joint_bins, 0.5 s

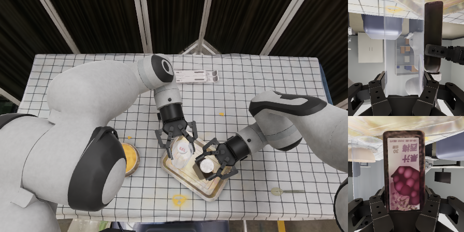R joints -17 28 12 -130 46 90 -27, 330 -80 131, -57 80 -19, -81 -58 -4, 58. L joints -9 39 -5 -97 -34 67 -72, 365 0 181, -92 -33 -20, 34 -94 0, 59. Camera 216 21 858, 37 2 -93, 9 -100 1

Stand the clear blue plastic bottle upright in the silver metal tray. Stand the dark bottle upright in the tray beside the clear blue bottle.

128 137 128 132 127 132 125 54 127 135 129 130 129 131 130 60
